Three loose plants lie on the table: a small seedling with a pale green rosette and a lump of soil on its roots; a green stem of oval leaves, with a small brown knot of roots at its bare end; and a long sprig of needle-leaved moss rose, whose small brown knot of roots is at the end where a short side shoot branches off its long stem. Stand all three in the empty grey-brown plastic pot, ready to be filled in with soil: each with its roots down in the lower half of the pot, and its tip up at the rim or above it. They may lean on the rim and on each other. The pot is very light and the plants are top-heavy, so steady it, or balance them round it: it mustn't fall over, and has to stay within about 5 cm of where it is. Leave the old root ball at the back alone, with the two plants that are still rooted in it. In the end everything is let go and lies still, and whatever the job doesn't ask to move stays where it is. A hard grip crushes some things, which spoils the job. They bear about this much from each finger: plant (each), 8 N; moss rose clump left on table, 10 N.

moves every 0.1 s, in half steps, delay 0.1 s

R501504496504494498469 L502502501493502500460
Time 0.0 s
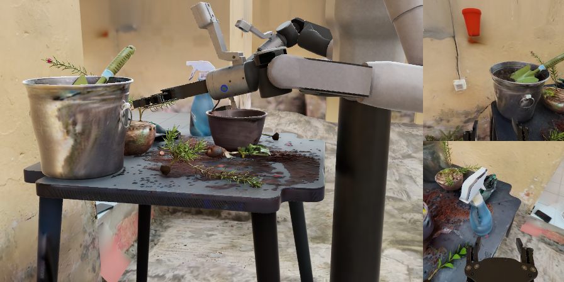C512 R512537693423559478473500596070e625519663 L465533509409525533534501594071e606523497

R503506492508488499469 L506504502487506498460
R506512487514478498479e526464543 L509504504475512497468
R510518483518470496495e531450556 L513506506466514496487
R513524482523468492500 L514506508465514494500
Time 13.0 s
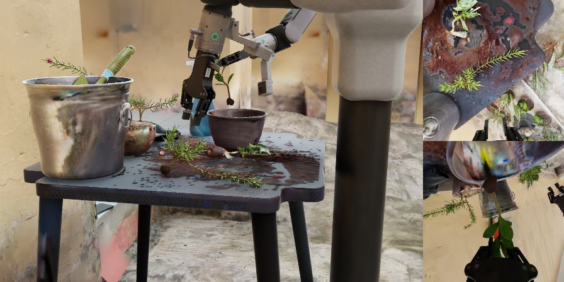C512 R499524617424526440552469421022e588455704 L488544517476597508555521419027e566479458

R505568496
R506560495
R504550498
R504548498
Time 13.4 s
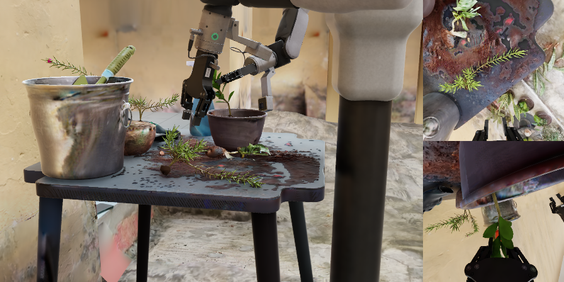C512 R500534617425527440552469421022e576455701 L488544517476597508555521419027e566479458

R501530498
R501524498
R500520500
R500522500
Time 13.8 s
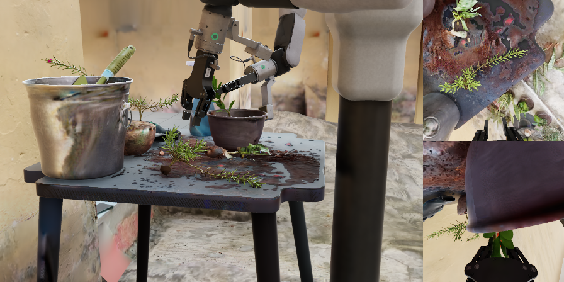C512 R500541617425527440552469421022e570458699 L488544517476597508555521419027e566479458

R498518499
R498514499
R500512500
R500510500
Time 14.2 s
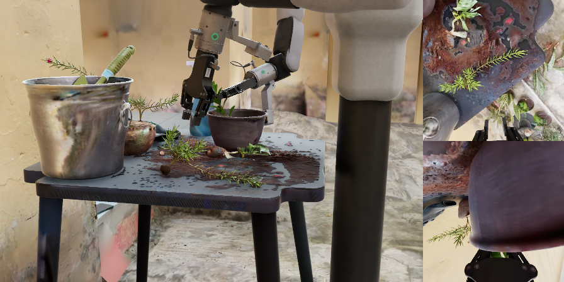C512 R500544617425527440552469421022e568460698 L488544517476597508555521419027e566479458

R498510499
R498510499
R498508499
R500506500
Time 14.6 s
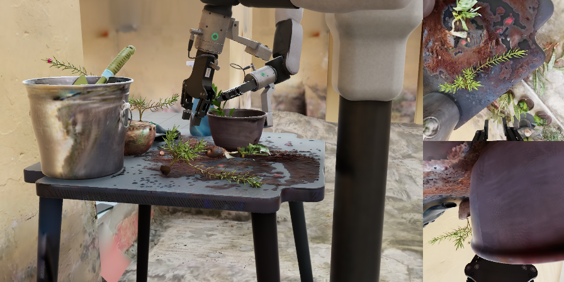C512 R500546616425527440552469421022e566461697 L488544517476597508555521419027e566479458

hold
hold
hold
R500500500500502500517
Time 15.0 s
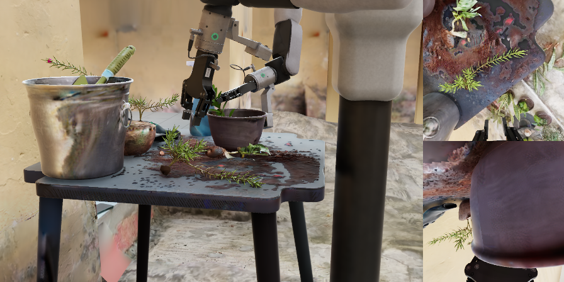C512 R500546616425527440553469421022e565461696 L488544517476597508555521419027e566479458

R500500500500502500517
R503500500500500500513
hold
hold
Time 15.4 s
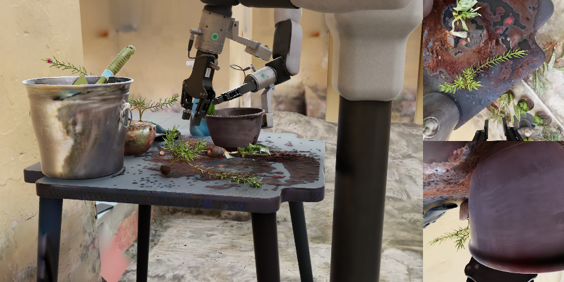C512 R500546617425527440552469420039e565461696 L488544517476597508555521419027e566479458

hold
hold
hold
hold
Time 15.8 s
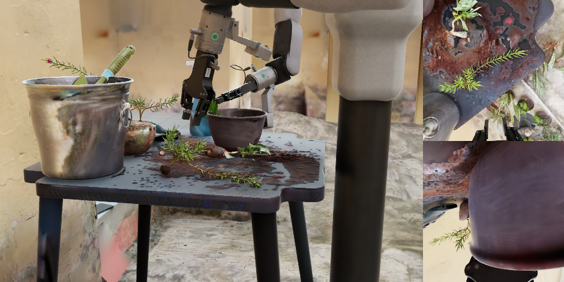C512 R500546616425527440552469420039e565461697 L488544517476597508555521419027e566479458

R507496505
R513494509
R524488522
R534482529
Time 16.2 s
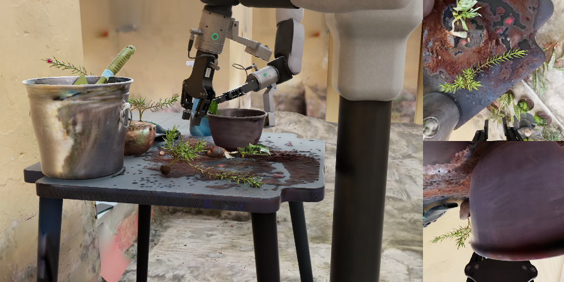C512 R503545618425527440552469421039e570459699 L488544517476597508555521419027e566479458

R540470536
R541458539
R539450542
R536446543
